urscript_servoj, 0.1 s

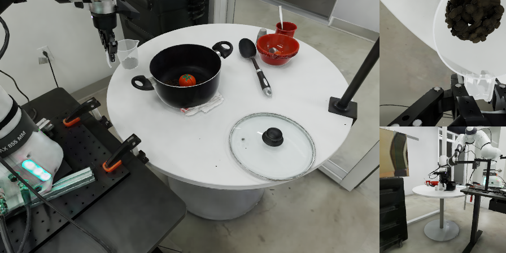R joints -18 38 45 -133 -41 148 -107, 384 272 108, -14 3 -99, -22 -97 0, 26. Camera 59 -467 582, 45 47 -76, 69 -72 -4
servoj([-0.3161, 0.6581, 0.7826, -2.3279, -0.7229, 2.5816, -1.8678])
rq_move(180)

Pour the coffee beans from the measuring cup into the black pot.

servoj([-0.3330, 0.6571, 0.7964, -2.3280, -0.7080, 2.5755, -1.8787])
rq_move(254)
